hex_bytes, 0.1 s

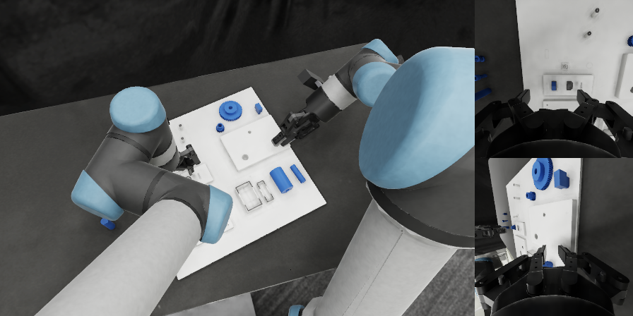R 115 729 397, -66 67 -34, 59 74 31, 26. L -148 707 281, 0 100 0, 89 0 45, 85. Camera 774, 0 90 43, 100 0 0

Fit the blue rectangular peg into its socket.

800800800800800800B0F7FE7EB7DC8007FB821014
